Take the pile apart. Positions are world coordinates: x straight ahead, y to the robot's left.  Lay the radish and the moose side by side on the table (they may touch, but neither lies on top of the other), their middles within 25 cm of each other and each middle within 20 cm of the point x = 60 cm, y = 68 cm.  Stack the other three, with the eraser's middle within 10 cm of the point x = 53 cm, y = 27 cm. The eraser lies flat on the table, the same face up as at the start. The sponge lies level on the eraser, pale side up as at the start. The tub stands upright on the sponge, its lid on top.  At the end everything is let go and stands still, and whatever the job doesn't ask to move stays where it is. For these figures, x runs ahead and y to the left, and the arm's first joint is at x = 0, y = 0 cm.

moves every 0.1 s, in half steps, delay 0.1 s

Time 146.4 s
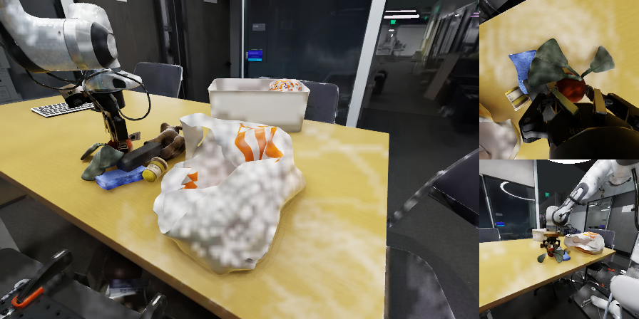C527 R415573410500600501438499578064e432438314

R502498496
R502498496
R502500496
R500482496
R500464496
R489432499
R477408501
R438414514496502503490
R403430531
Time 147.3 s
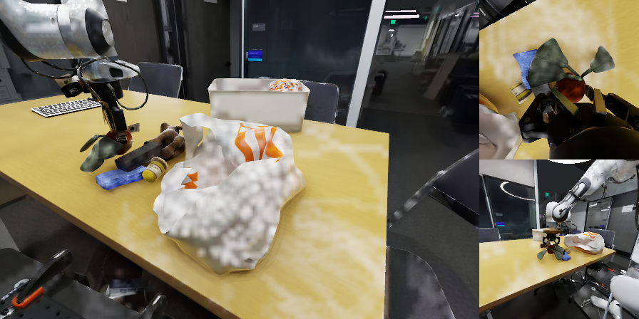C527 R415565411501600503438498579064e430436311

R363460550494502503490
R337486563494504503490
R323504576494504503490
R323514585492506502490
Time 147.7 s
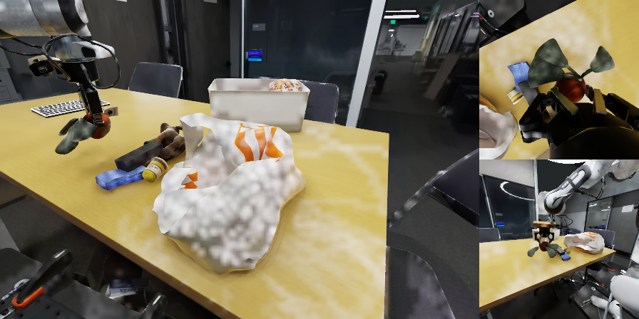C527 R396556417501600504439498579064e426437312

R326520591492506502490
R330520596492506502490
R334522598493506501490
R335522601493506501490
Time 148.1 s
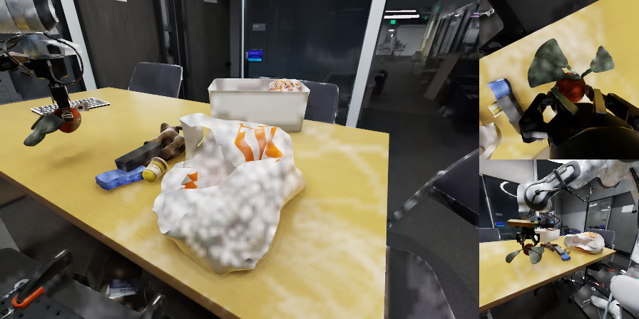C527 R370555426500600503440497580064e419446324

R338524598494508499490
R341524597496508500490
R366546586496506500490
R389566576496506500490
